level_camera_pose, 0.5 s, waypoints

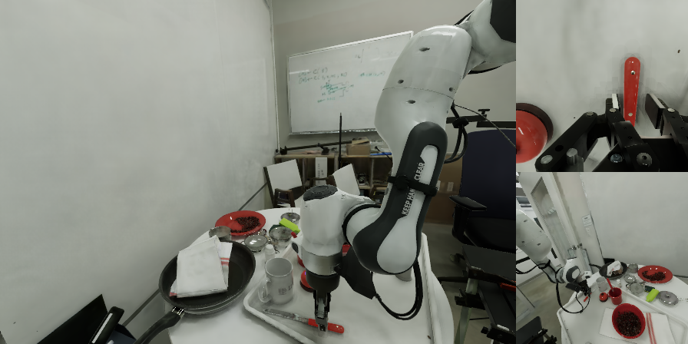R 126 497 407, 2 100 -1, -34 0 -94, 31. Camera 527, -2 25 97, 100 7 0
R531624352502600499466500406031

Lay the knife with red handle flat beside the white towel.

R530626352500600499467500405031
